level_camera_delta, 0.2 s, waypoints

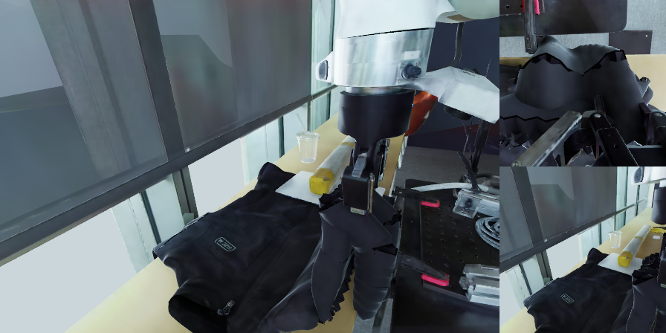R 138 209 281, 1 100 -1, -55 -1 -83, 33. Camera 444, -4 41 91, 100 9 0

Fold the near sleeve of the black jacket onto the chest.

R500512502501501501467
